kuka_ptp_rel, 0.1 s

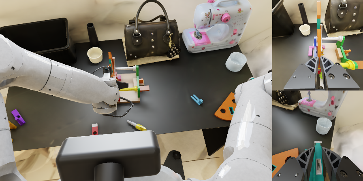R joints -10 -57 -145 -50 -156 -35 71, 462 -601 79, 70 18 -69, 37 -92 14, 19. L joints -21 -78 50 -108 -155 -24 46, 487 43 116, 66 -2 -75, -2 -100 0, 8. Camera 0 -27 856, 51 -4 -86, -7 -100 0

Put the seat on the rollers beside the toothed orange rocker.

R: PTP_REL {A1 2.54, A2 -3.65, A3 -1.28, A4 -5.36, A5 -0.86, A6 -2.35, A7 1.23}
R: GRIP(0.0)
L: GRIP(0.0)
